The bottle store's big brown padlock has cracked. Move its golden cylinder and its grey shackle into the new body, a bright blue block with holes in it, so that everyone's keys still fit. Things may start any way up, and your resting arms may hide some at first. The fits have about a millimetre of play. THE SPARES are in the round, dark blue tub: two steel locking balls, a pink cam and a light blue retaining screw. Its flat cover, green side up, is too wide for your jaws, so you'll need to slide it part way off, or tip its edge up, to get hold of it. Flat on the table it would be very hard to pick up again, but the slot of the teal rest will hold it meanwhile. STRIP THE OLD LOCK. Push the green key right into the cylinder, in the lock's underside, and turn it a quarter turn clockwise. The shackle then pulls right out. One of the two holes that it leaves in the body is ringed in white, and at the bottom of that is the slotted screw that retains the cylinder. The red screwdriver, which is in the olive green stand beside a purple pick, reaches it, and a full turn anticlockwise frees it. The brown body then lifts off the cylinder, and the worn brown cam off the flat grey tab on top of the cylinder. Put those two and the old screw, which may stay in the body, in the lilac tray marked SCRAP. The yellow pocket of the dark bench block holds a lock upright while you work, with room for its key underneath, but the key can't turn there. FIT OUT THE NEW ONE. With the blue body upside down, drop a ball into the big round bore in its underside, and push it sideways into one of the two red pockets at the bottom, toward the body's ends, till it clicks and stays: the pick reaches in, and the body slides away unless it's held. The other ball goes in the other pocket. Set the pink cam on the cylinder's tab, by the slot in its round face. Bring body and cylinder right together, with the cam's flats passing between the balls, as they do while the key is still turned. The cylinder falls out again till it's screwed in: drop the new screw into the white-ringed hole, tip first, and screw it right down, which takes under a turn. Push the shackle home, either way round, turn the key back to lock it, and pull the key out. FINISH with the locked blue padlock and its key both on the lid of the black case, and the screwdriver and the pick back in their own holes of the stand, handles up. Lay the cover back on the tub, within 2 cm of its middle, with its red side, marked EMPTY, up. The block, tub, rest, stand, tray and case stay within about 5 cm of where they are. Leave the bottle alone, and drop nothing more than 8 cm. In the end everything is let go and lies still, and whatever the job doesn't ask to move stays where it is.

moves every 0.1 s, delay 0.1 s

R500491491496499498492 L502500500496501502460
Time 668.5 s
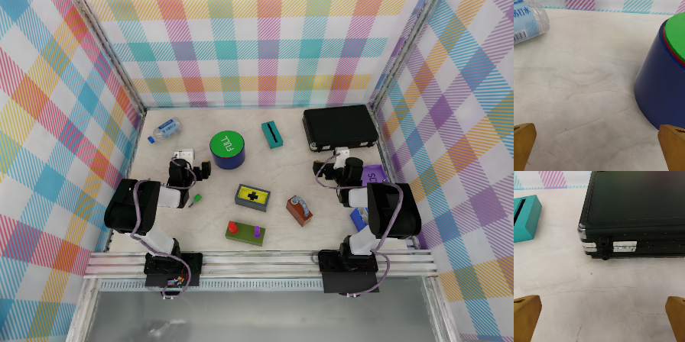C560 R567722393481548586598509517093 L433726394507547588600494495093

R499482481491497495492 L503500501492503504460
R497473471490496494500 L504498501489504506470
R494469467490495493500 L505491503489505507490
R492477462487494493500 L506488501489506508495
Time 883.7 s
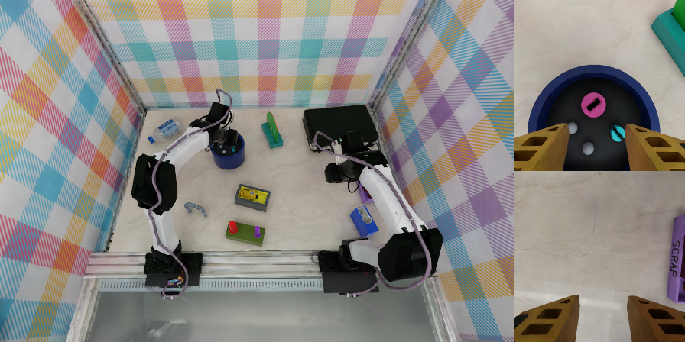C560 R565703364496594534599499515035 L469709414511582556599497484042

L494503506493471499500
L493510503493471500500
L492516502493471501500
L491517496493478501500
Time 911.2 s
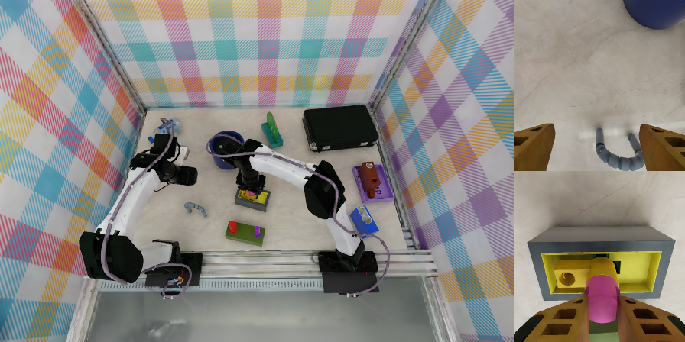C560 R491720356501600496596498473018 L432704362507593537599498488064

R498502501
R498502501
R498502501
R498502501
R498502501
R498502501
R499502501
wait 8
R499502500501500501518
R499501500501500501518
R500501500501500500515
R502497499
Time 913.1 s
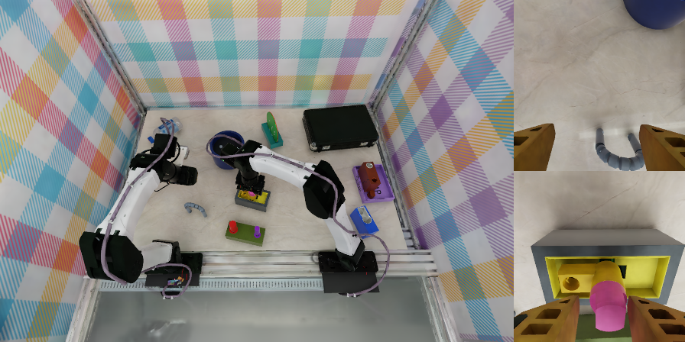C560 R490722357500600497596499473035 L432704362507593537599498488064

R502497499
R502497499
R502482499
R503468498
R517464501497497497500
R534467502494494493500
R539477499493493491500
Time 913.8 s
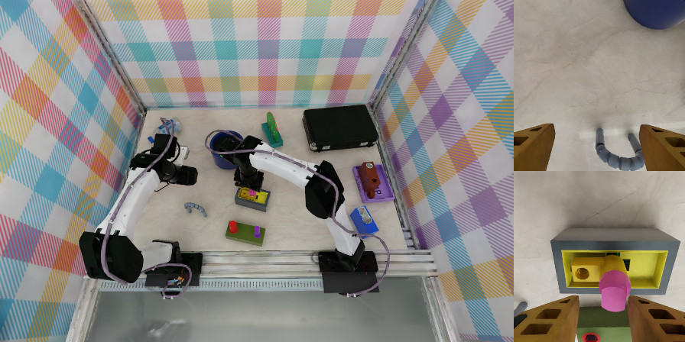C560 R490715358500600497597500475035 L432704362507593537599498488064

R548483500490492490500
R550485498489491491500
R554486497488489492500
R544486494490491493500
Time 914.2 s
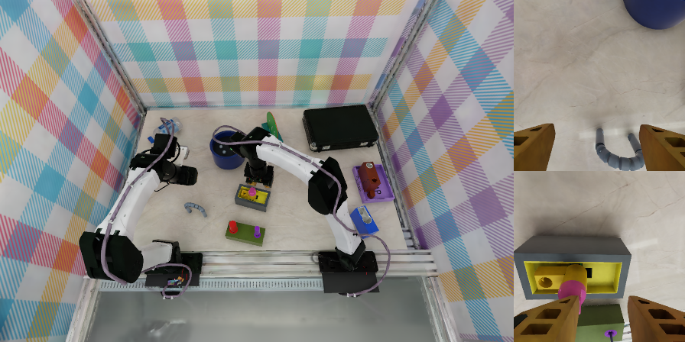C560 R503715361509599490598490481035 L432704362507593537599498488064

R545488493489490495500
R546487494490489498500
R553489496489489499500
R543484496491491501500
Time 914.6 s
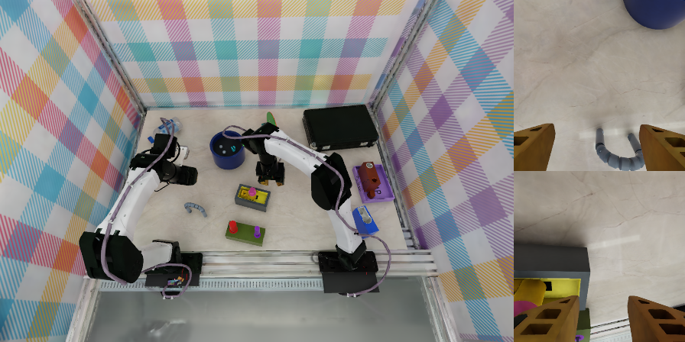C560 R515719363515597481598483491035 L432704362507593537599498488064

R540483493491491502500
R541485488490491502500
R548487485488491502500
R539485488490493502500
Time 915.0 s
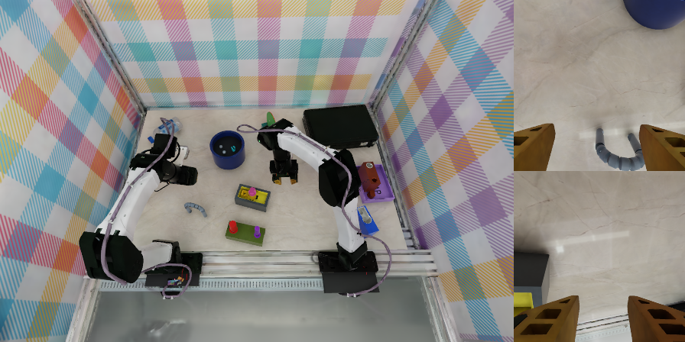C560 R527720364517595474598482499035 L432704362507593537599498488064

R538485486491494503500
R539486483490493503500
R546487480488493503500
R536485485491495503500
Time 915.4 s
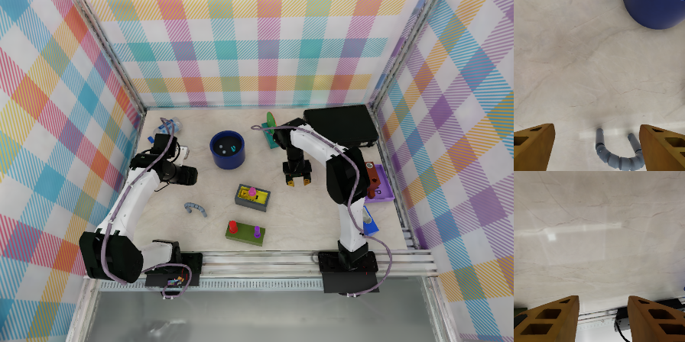C560 R539722363518592466598483505035 L432704362507593537599498488064

R537485484491495503500
R539485481491493503500
R545486478490493503500
R537485482492495502500
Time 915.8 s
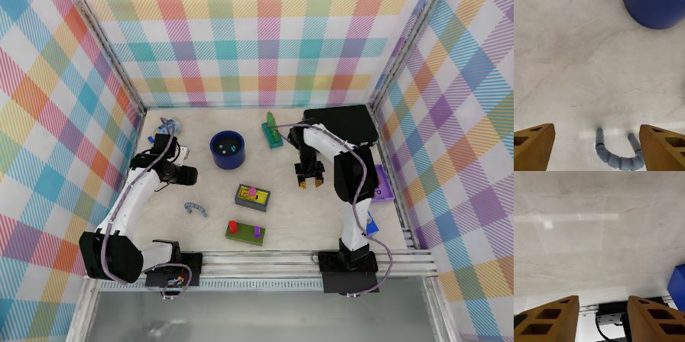C560 R550724361516590459599486509035 L432704362507593537599498488064

R537484483493493501500
R539485482493492501500
R546485478491492501500
R539484482493494501500
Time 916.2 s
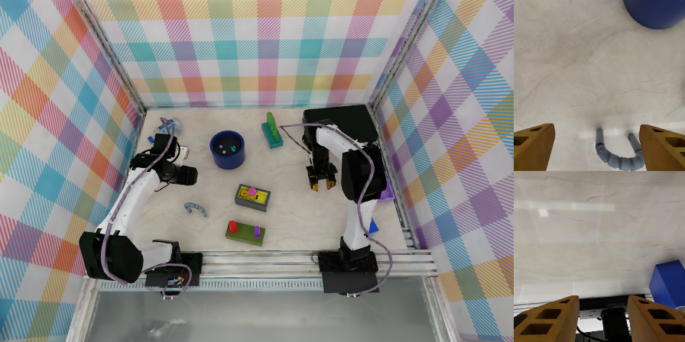C560 R561725358517587453598488514035 L432704362507593537599498488064

R538484481493492501500
R538484479492490501500
R544484476490490501500
R537484480492492501500
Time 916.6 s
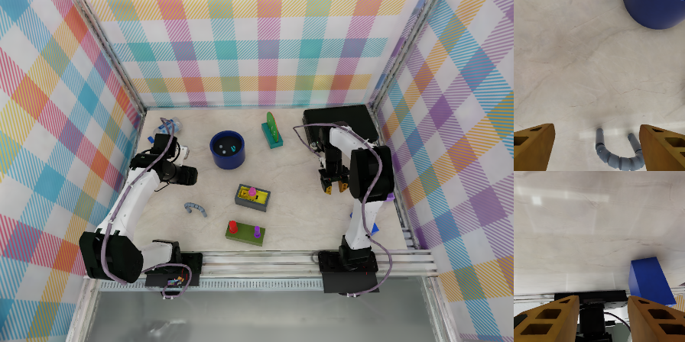C560 R573726355519584449598490520035 L432704362507593537599498488064

R534483478492491501500
R530483476491491501500
R530483476491492501500
R528483478492493501500
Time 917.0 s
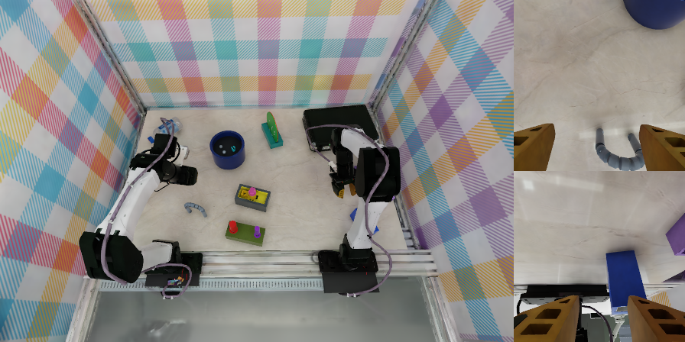C560 R582726351521580444596493526035 L432704362507593537599498488064

R523482480493493501500
R517482482494494501500
R511485482494496502500
R508487482493497502500
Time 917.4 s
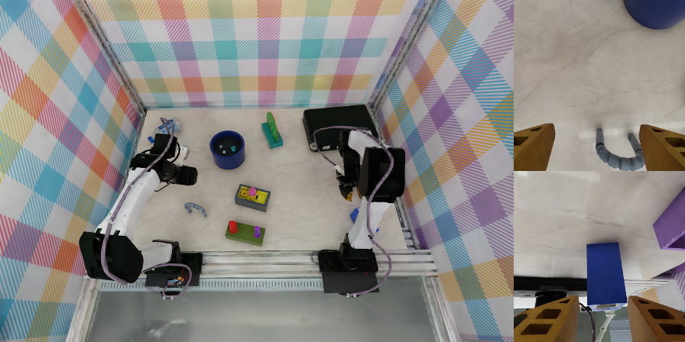C560 R588726349523578442595495531035 L432704362507593537599498488064

R506489482492498502500
R505490483492499502500
R504492482491499502500
R504494481490499502500
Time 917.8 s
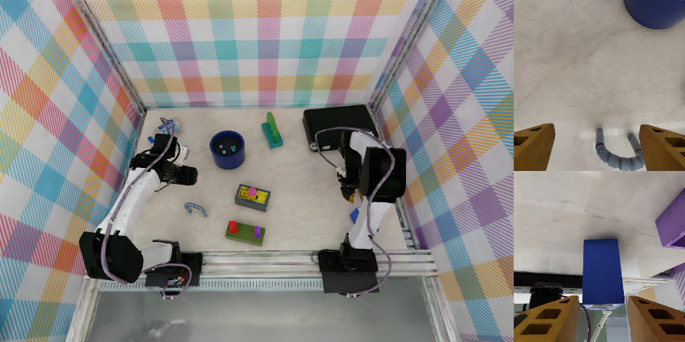C560 R588727347522577440595497532035 L432704362507593537599498488064

R503493483491499501500
R503492485492500501500
R503491488494500501500
R503490488494500501500
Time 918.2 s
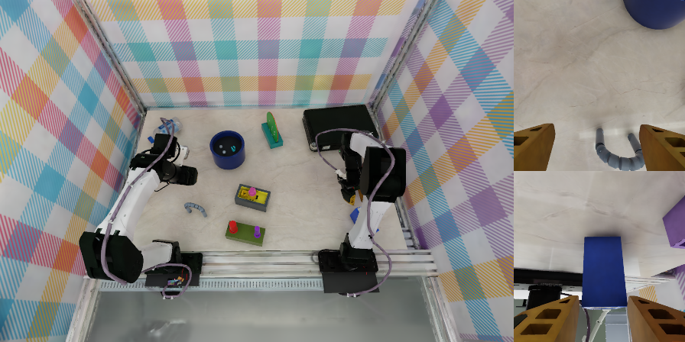C560 R589727346522575438595499532035 L432704362507593537599498488064

R502490488494500501500
R502490488494500500500
R502491489494500500500
R501491489494500500500
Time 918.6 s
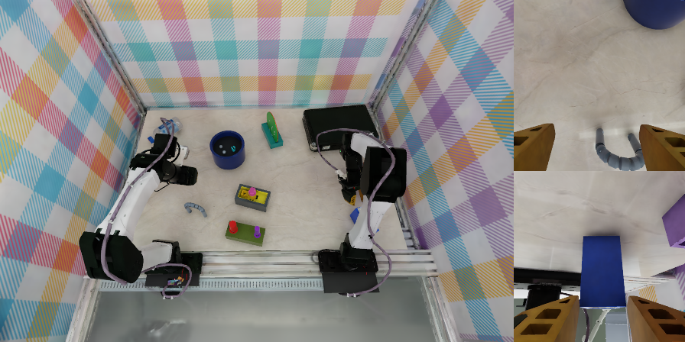C560 R589727345522574437595499532035 L432704362507593537599498488064

R500492491495500501500
R500493493496500501500
R499494494497500500500
R499494494
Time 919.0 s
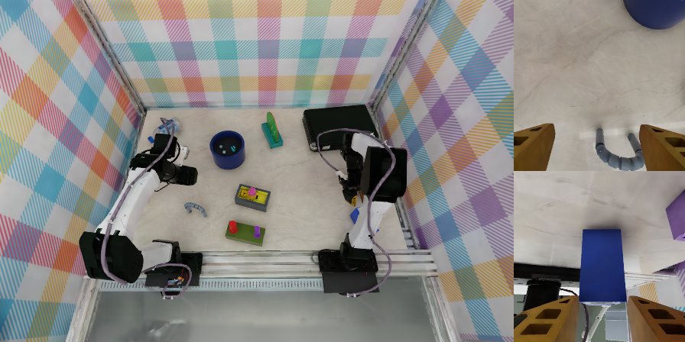C560 R590727344522573436595500532035 L432704362507593537599498488064

R499494494
R499494495
R499494495
R499494495
R499494495
R499494495
R499494495
R499494495
R499494495
R499494495497500500540
R499495495497500500540
R500495495497500500531
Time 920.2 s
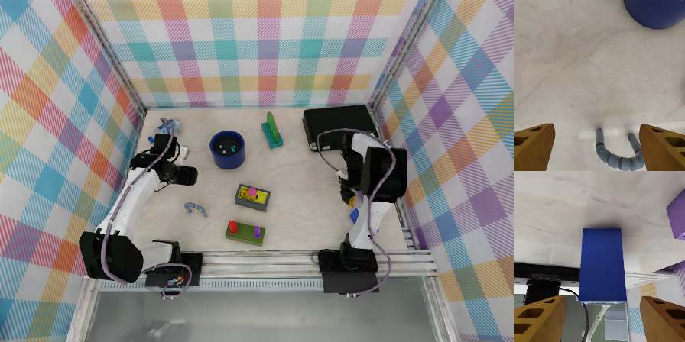C560 R590727344522573436595500532075 L432704362507593537599498488064

R500495495497500500511
R500495495497500500506
R499495495497500501500
R499495495497500501500
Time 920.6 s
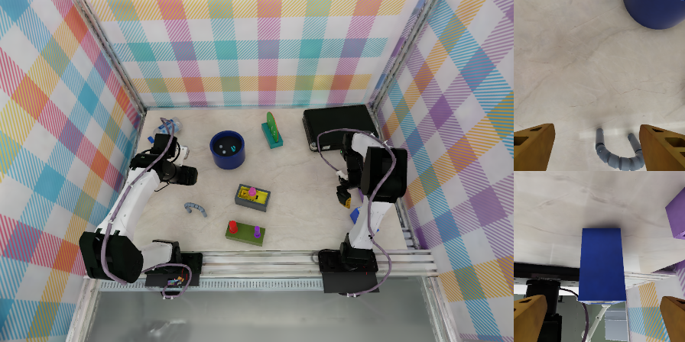C560 R590726344522573436595500533085 L432704362507593537599498488064

R499495495497500501500
R502501488
R504506482499500501500
R505510480
R505510490
R506515500505499501500
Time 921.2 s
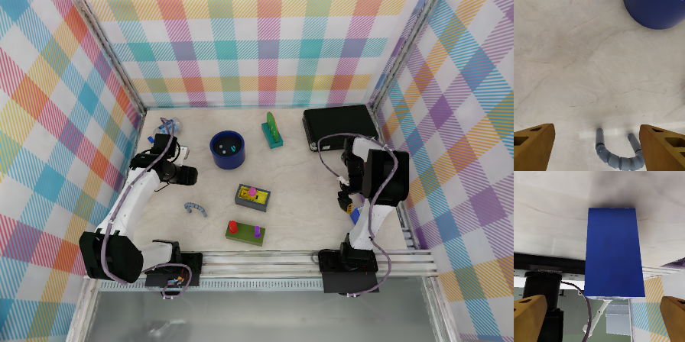C560 R590726336521570432595502532085 L432704362507593537599498488064

R506518504506499501500
R506521505507499501500
R506522508509499500500
R506524511510499500500
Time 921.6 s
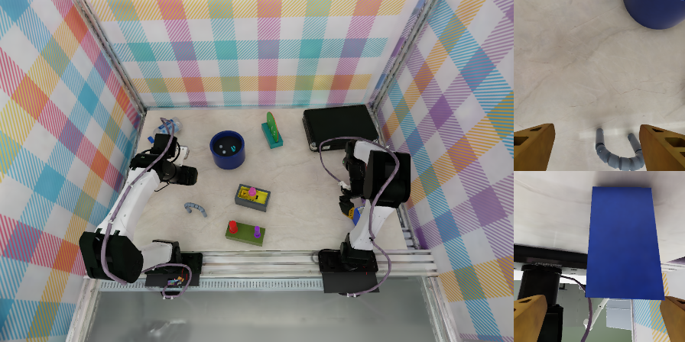C560 R591726332521566428595504532085 L432704362507593537599498488064

R506526513512499500500
R507528515513499500500
R506526517513499500500
R506524520513499499500
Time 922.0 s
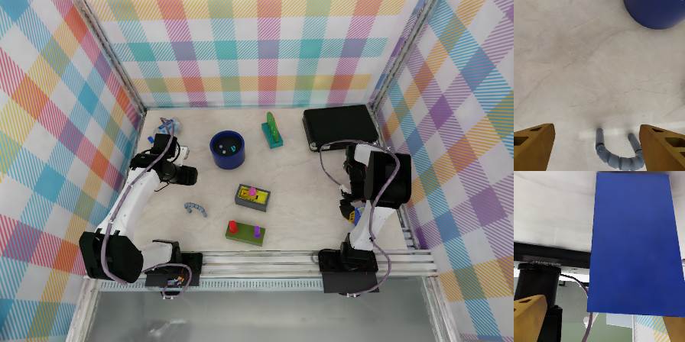C560 R591728329521566427595505532085 L432704362507593537599498488064

R505522521513499499500
R505522521513499499500
R505521520513499499500
R505521520513499499500
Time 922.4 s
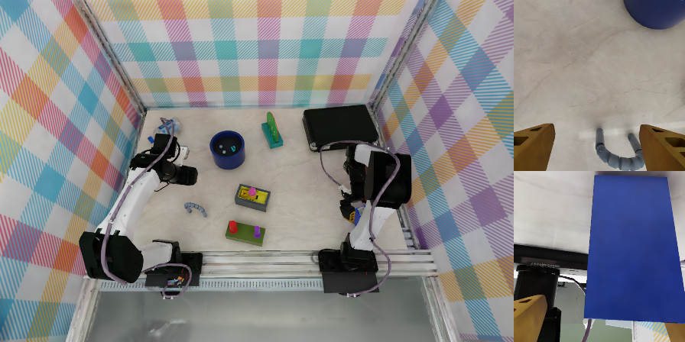C560 R591728330521567428595505532085 L432704362507593537599498488064

R504520519512499500500
R503517517511499500500
R503514515509500499500
R502511512507500499500
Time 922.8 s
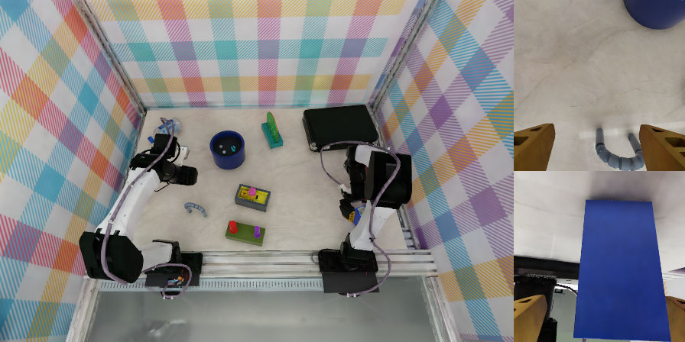C560 R592731332521570432594503533085 L432704362507593537599498488064

R501508510505500499500
R501505506503500500500
R500503503
hold
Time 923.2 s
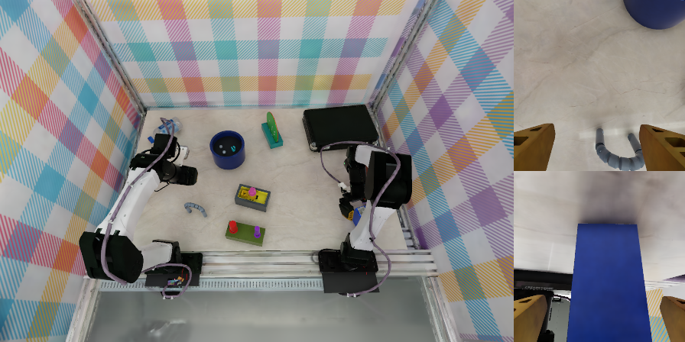C560 R592733335522574436594501533085 L432704362507593537599498488064

hold
hold
hold
R500500500499500500460 L500500500500500500460
